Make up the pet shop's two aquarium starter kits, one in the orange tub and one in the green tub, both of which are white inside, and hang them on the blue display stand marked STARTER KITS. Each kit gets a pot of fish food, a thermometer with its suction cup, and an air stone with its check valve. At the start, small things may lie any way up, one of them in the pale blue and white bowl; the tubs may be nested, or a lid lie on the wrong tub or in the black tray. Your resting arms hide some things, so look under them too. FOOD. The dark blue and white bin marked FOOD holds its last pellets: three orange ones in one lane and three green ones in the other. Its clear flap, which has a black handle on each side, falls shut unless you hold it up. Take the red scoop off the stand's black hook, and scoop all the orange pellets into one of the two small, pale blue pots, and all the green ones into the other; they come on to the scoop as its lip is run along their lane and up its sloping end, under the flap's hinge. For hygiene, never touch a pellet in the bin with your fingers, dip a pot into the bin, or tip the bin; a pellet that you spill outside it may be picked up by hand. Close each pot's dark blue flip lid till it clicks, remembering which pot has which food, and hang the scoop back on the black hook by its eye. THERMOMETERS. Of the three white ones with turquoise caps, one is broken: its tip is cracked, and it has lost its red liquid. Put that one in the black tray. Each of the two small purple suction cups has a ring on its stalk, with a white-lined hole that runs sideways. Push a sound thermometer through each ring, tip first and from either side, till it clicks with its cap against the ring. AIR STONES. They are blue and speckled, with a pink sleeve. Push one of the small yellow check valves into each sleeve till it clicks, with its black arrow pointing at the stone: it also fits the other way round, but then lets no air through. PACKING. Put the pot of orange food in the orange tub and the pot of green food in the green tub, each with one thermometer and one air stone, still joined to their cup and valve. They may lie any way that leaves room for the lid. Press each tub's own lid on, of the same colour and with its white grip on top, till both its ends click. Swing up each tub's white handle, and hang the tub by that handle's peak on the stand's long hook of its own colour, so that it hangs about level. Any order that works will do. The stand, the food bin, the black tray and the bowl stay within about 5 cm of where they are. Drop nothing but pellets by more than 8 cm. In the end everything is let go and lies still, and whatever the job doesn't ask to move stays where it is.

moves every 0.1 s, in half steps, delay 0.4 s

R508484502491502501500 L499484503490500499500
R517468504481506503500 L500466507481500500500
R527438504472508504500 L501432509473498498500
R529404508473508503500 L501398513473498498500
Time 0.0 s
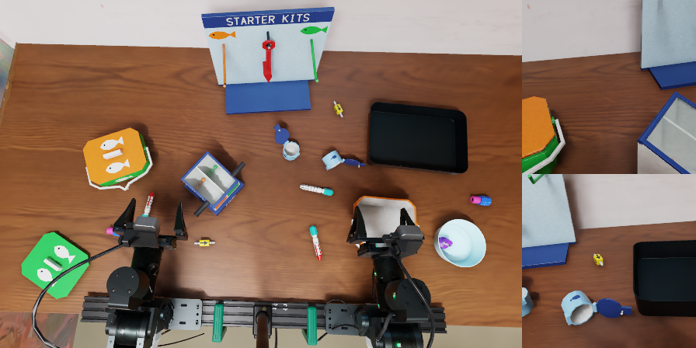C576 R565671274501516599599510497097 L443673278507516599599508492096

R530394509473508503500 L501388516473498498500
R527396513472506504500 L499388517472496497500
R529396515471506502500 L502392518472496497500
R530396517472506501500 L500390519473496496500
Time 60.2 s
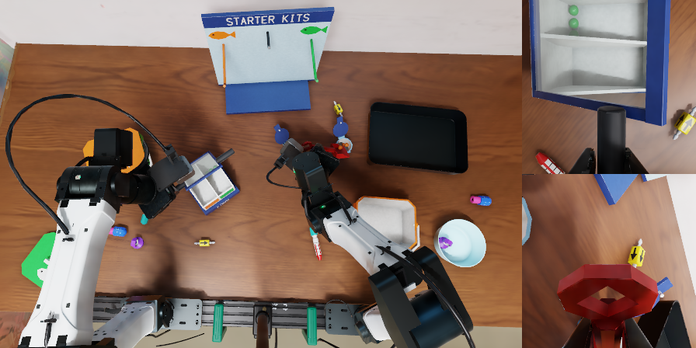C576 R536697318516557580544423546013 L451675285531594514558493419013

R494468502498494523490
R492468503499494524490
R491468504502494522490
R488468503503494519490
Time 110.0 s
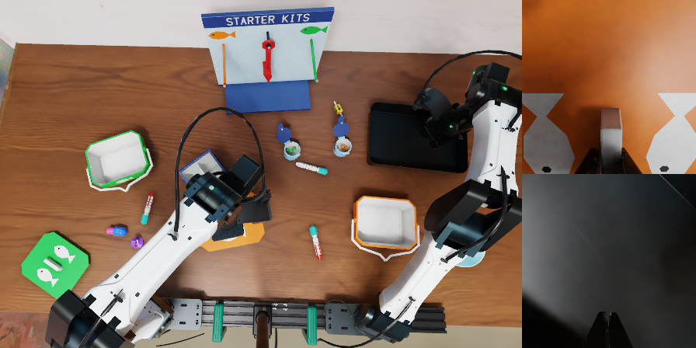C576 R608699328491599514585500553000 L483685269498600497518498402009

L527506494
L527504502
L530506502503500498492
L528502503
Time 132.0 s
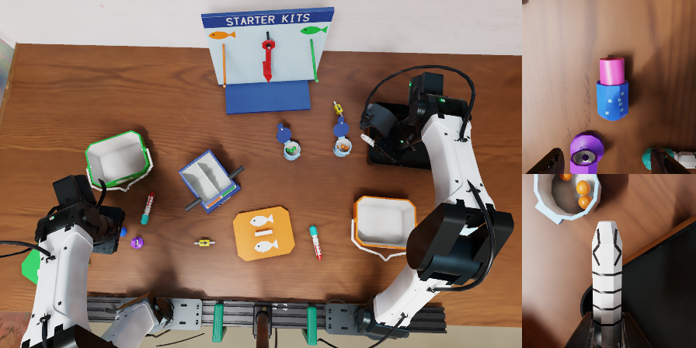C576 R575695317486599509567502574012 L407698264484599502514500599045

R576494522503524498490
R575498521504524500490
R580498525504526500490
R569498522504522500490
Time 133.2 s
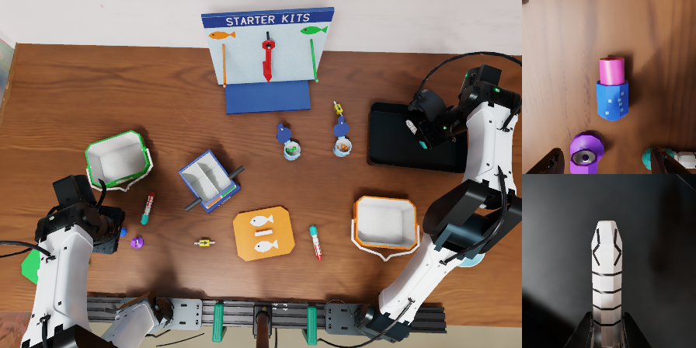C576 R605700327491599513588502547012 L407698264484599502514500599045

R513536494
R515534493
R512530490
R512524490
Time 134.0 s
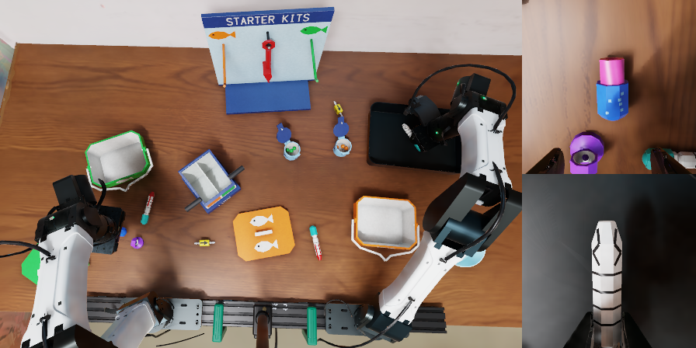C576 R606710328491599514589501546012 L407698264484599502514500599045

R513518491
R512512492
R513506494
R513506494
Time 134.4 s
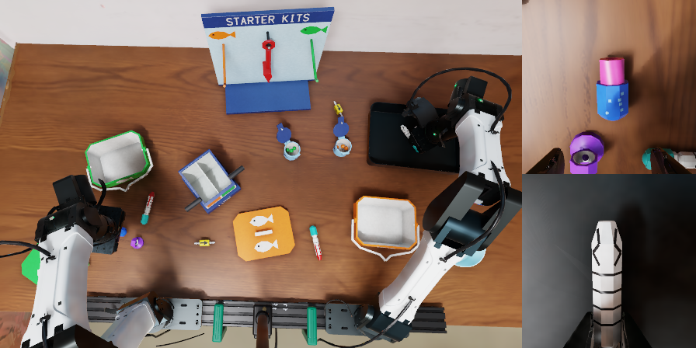C576 R606712328492599515589501546012 L407698264484599502514500599045

R513506494
R513506494
R513504494
R508504497
R503502498
hold
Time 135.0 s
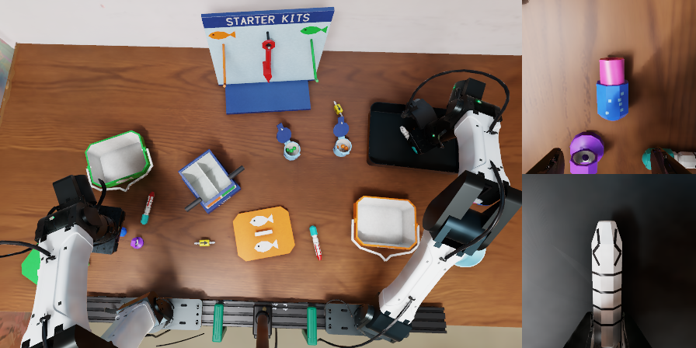C576 R607714328491599514589501546012 L407698264484599502514500599045

hold
hold
R501498502500500500514
R500498500500500500514
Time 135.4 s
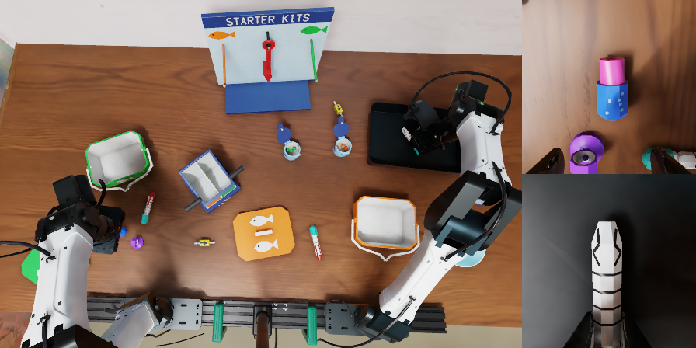C576 R608714327491599514589502545012 L407698264484599502514500599045

R498498501500500500511
hold
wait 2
R501478502
R501460502
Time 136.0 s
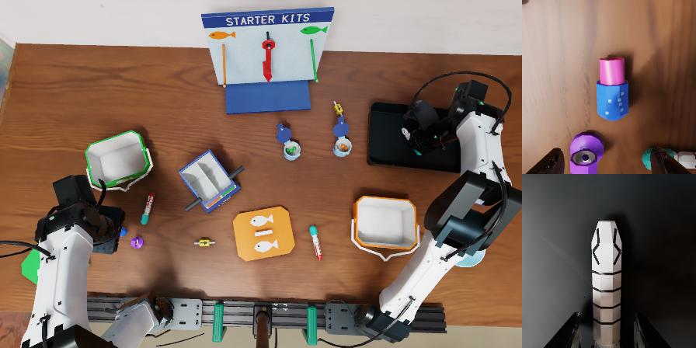C576 R608714327491599514589502545025 L407698264484599502514500599045

R502430506
R504406514508498497500
R499406517509492496540
R491410520512484497540
R476428518515470497521
R461442518515456497500
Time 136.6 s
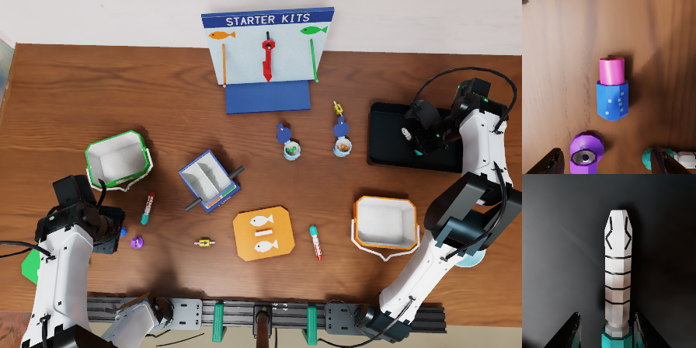C576 R607710325490599510589505544025 L407698264484599502514500599045

R449446516516448499500
R438442518517442501500
R435440518518440503500
R437442512517442504500
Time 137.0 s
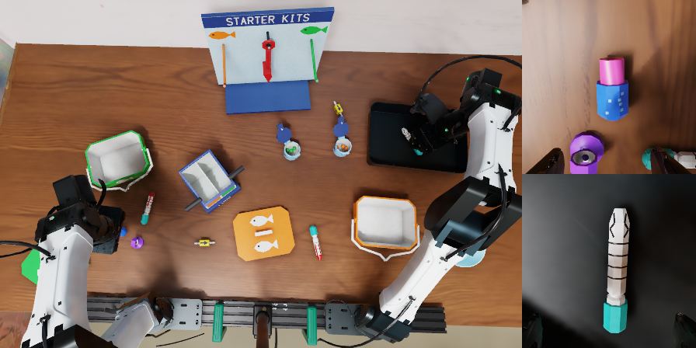C576 R607703326490599510587504549066 L407698264484599502514500599045

R437442512517440504500
R435442513518438503500
R434440516518438503500
R435438518521440503500
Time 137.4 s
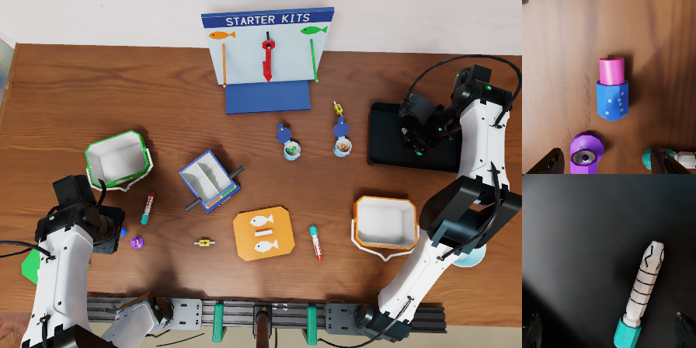C576 R600702326486599509573504569066 L407698264484599502514500599045

R439436520521442503500
R441436519521442503500
R439436520522440505500
R436442519522438505500
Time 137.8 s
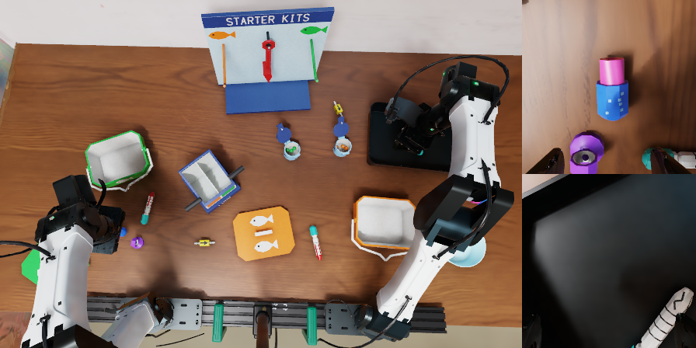C576 R592701326482598505552505586066 L407698264484599502514500599045

R435446518519440504500
R437450517518442505500
R452460514515456505500
R458472513513460506500
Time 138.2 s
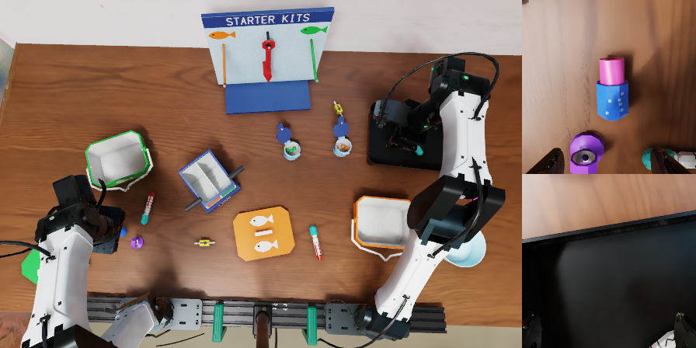C576 R586698326480598503531504595066 L407698264484599502514500599045

R460480509510464505500
R459482510509466506500
R458486508508468505500
R465488508506474506500
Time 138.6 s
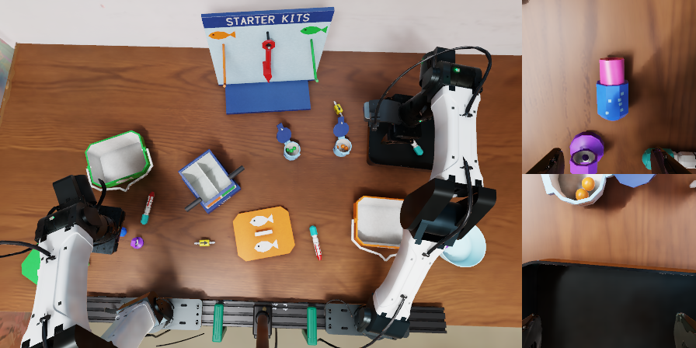C576 R578693327478598503504498600066 L407698264484599502514500599045

R468490506506476506500
R469490508506476506500
R465490508506474506500
R465490508506476506500
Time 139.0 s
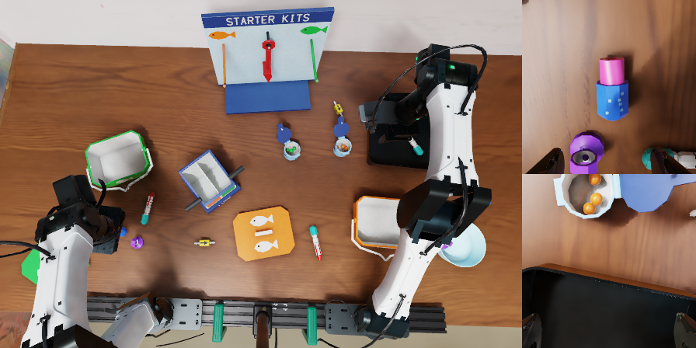C576 R575691327478597502492496600066 L407698264484599502514500599045

R470490505504482507500
R476490503503488505500
R480492506503490505500
R480492506503492505500
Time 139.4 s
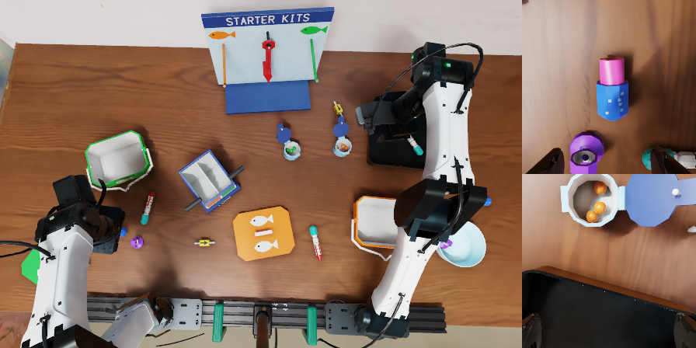C576 R573691327477597501482495598066 L407698264484599502514500599045

R480494506503492505500
R482492505503492505500
R483494504503494505500
R489496502
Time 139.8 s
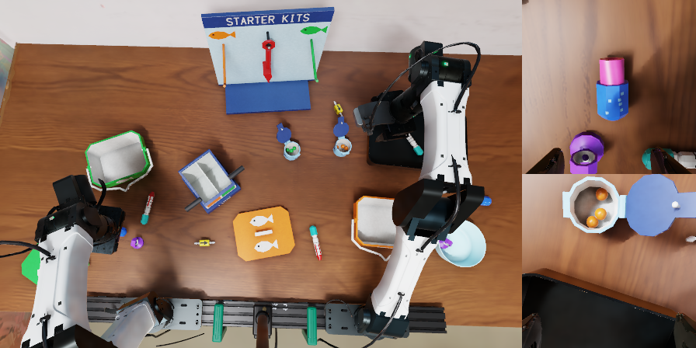C576 R572690327477597500479495598066 L407698264484599502514500599045

R496498500
hold
hold
hold
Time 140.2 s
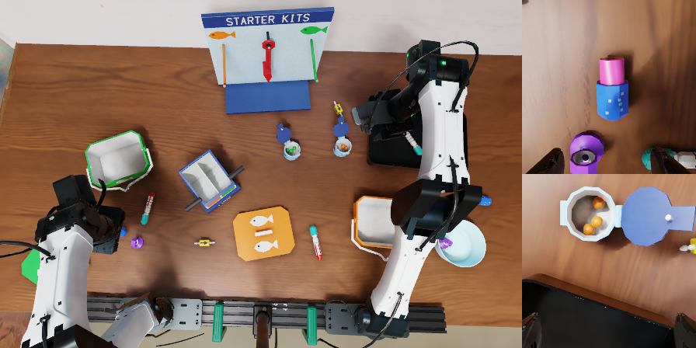C576 R570690328475597500476494597066 L407698264484599502514500599045

hold
R481506507502504489500
R459514514504506481500
R439522516505512471500
R433512514507516462500
R459494510507520467500
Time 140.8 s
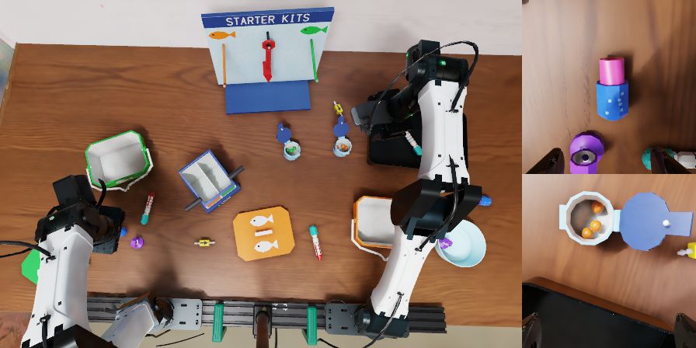C576 R569690328474597501476493597066 L407698264484599502514500599045

R484492508508520471500
R499500510510520475500
R513510506509516480500
R516514499505514485500
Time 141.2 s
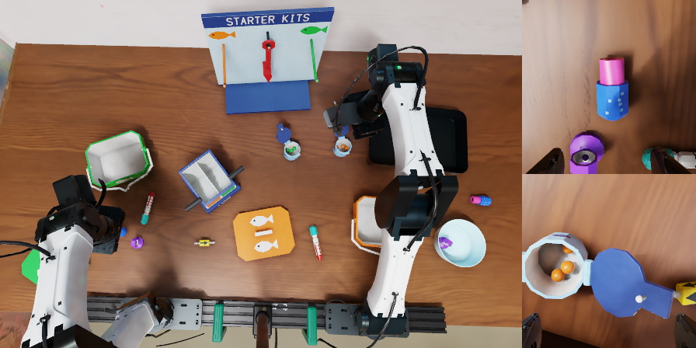C576 R556698331485599502474494596066 L407698264484599502514500599045

R513504494505510490500
R515496493506508491500
R516480488506506494500
R515462486508506495500
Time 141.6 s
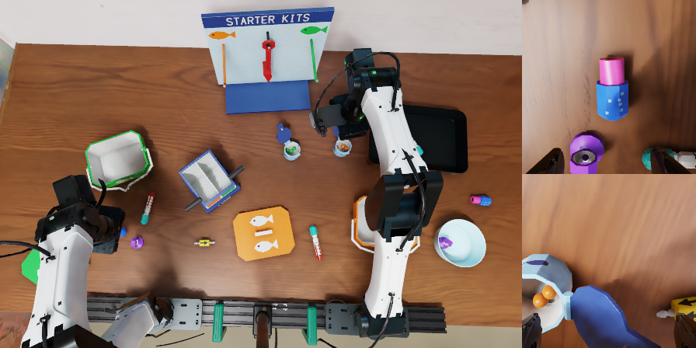C576 R553704333494600504478495597066 L407698264484599502514500599045

R515450486508504495500
R515448483508504495500
R518452479508504495500
R520458475507506496500
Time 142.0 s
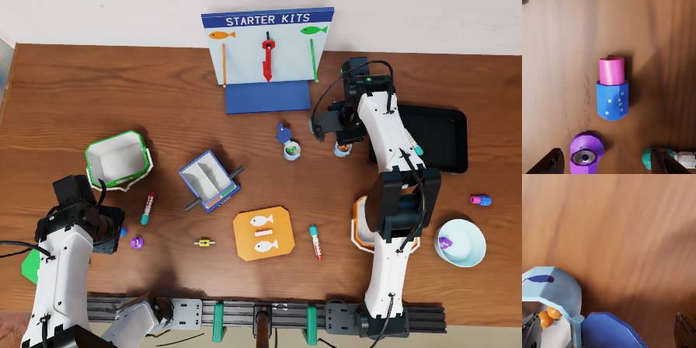C576 R553708331496600502480497598066 L407698264484599502514500599045

R520460475507506496500
R520460475507506496500
R521462470507504496500
R523464469508504495500
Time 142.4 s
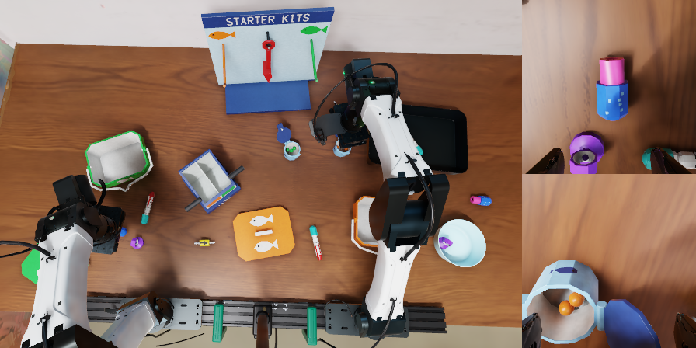C576 R554705328496600503480496598066 L407698264484599502514500599045

R522470464507504496500
R524474463507504496500
R527480461506504494500
R529484460506504494500
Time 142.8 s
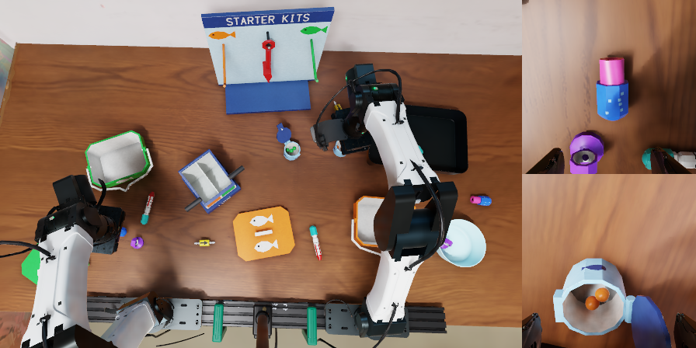C576 R554703323496600503480496598066 L407698264484599502514500599045

R529490460506504494500
R530494462507504496500
R527498468506504494500
R526498474506504494500
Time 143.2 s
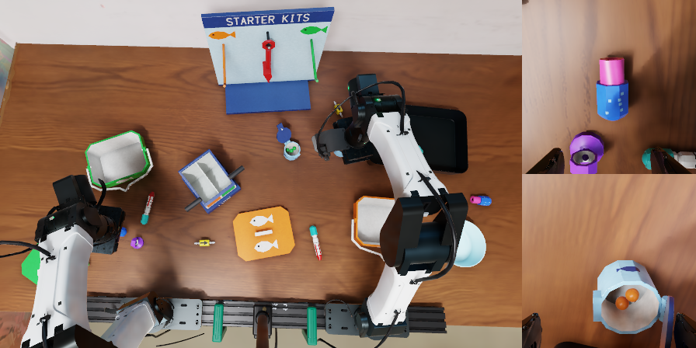C576 R555702316496600504480496598066 L407698264484599502514500599045

R522474486504506495500
R522450493504508495500
R519438511506520494460
R517430530508532495460
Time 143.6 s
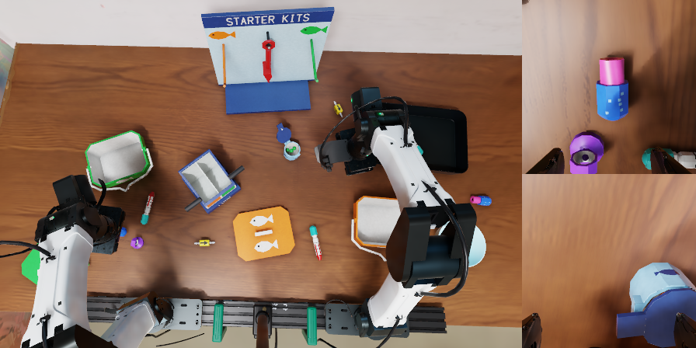C576 R556704311496600504480495598066 L407698264484599502514500599045

R514438541508546495460
R513458539504554495473
R512478537498560494487
R512492533494560494500
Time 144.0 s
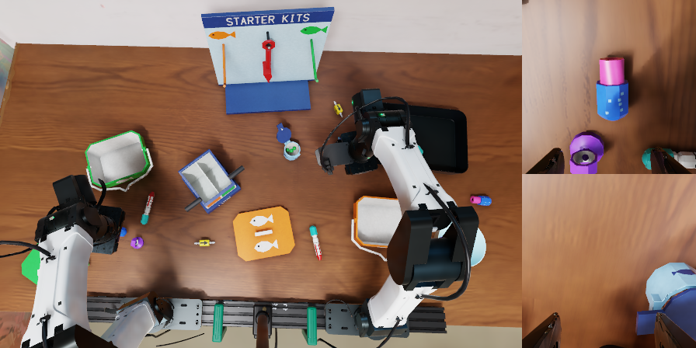C576 R556703308496600501481499598046 L407698264484599502514500599045

R513496525496548493500
R512492523498542494500
R510490520498538494500
R510490522498538494500
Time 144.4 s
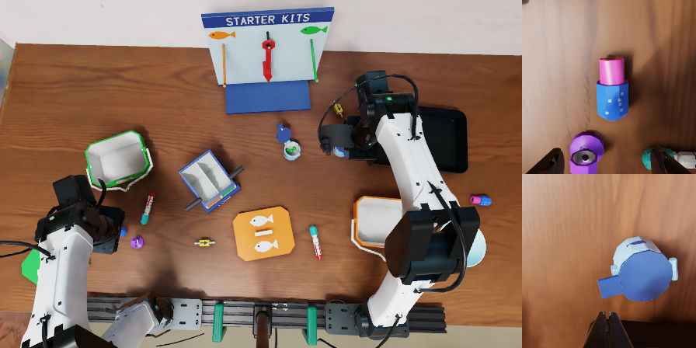C576 R556694315496600503505497600000 L407698264484599502514500599045

R509494518498534494500
R509494518498532494500
R506494517497532495500
R507494519498530494500
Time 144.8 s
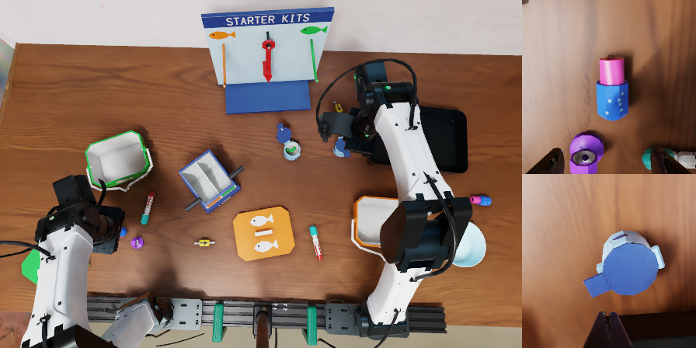C576 R556694318497600501522500598000 L407698264484599502514500599045

R509498513500524496500
R507498507501516494500
R508498505501510494500
R509498503501508494500
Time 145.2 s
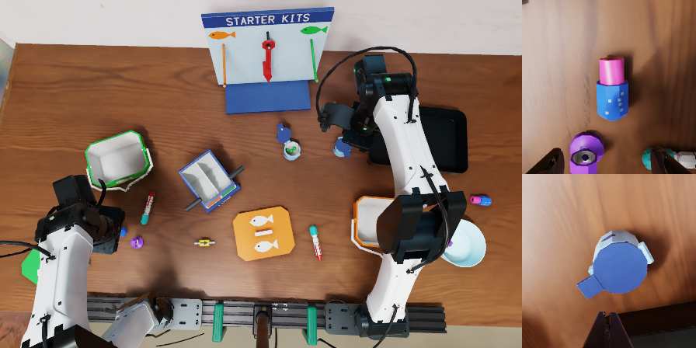C576 R556692321497600499536502593000 L407698264484599502514500599045

R509498503501506494500
R509498503501504494500
R507498503501504494500
R507498503
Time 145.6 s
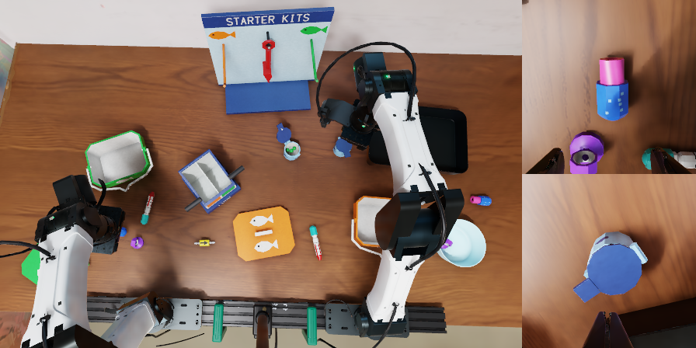C576 R556692322497600499543502590000 L407698264484599502514500599045

hold
hold
hold
hold
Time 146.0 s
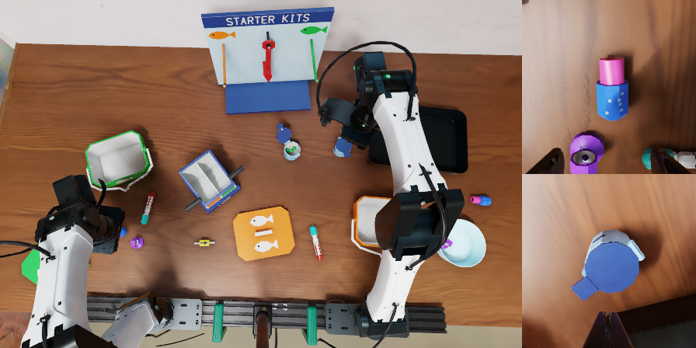C576 R556692322498600499544501590000 L407698264484599502514500599045

hold
hold
hold
R500518496
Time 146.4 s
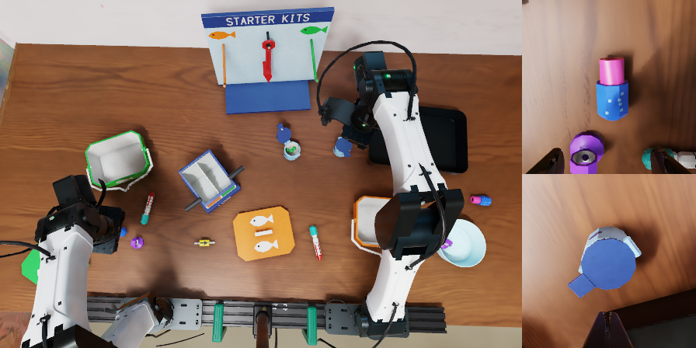C576 R557692323500600500545500589000 L407698264484599502514500599045

R499536491
R501558483
R504558476
R503536479
R502524485
R501516490
R502508492
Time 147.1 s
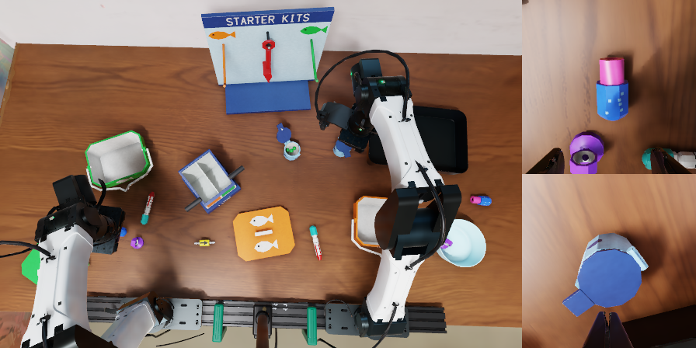C576 R557699322500600499545501589000 L407698264484599502514500599045

R502508489500500500500
R501510490
R501510490
R501512487498500501500
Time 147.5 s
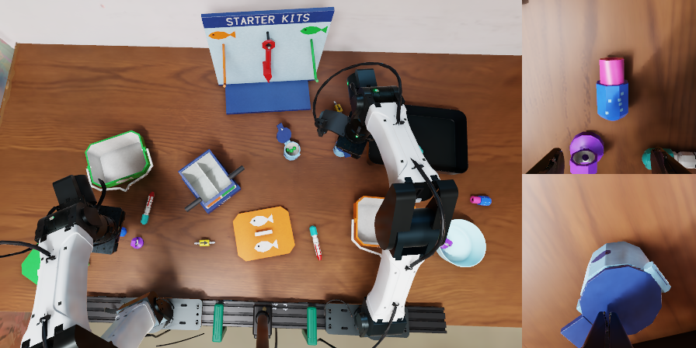C576 R557706321500600498545502589000 L407698264484599502514500599045

R501512487496498500500
R501514487
R503518486
R502522485496500500500
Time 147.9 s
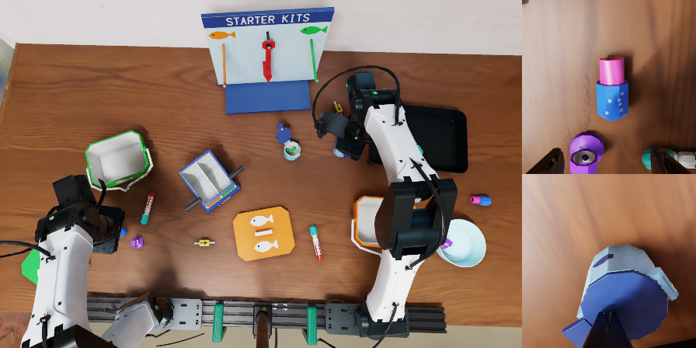C576 R557707320500600498545502589000 L407698264484599502514500599045

R502522485
R504522483
R504522483493500500500
R504522483493500500500
R502522485
R502522485
R502522485
R502522485
R503500486
R502478489
R502464492499506503538
R503456501508512505538
R503464498513526509523
R505462497520536513500
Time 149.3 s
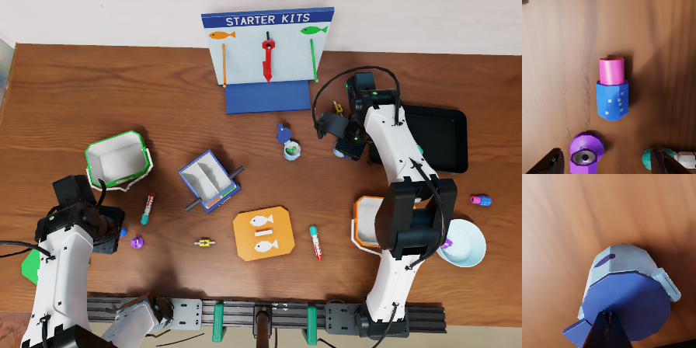C576 R557708320500600497545502589000 L407698264484599502514500599045

R503464501522544516500
R504468507521548518500
R506476525520550520500
R504480536518552521500
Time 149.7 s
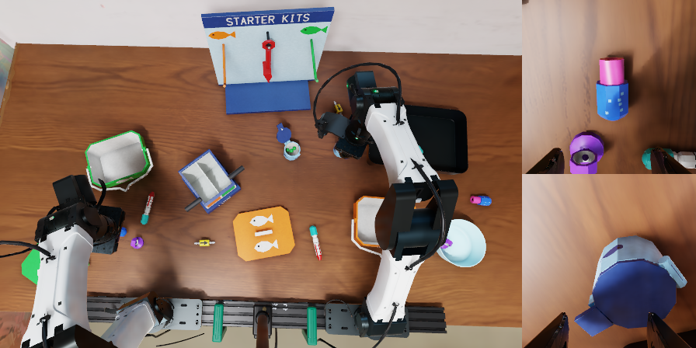C576 R557706319499600496550504586038 L407698264484599502514500599045

R503478553520552523500
R501478568520554523500
R501480583520548520500
R502490582515542519500
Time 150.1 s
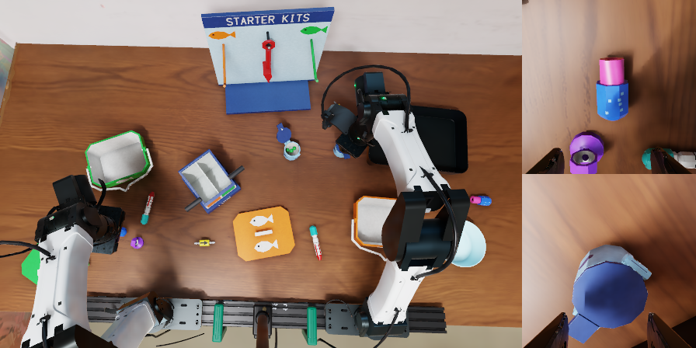C576 R557704323494600508568498574038 L407698264484599502514500599045

R504500566511536517500
R506500546507526515500
R506494539508520512500
R506492539506516510500
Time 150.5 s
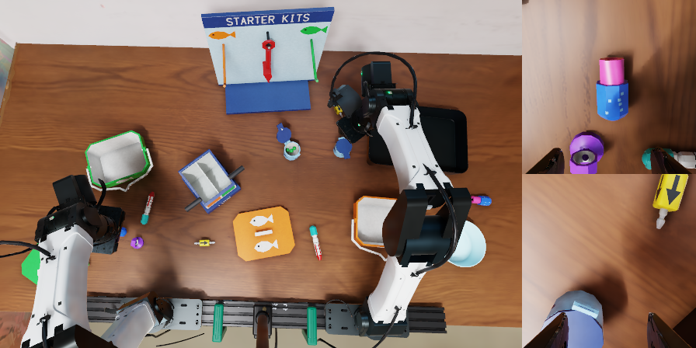C576 R557701334490597521583496555038 L407698264484599502514500599045

R507494536506514510500
R507498529504512509500
R507498522503512508500
R509498521503510508500
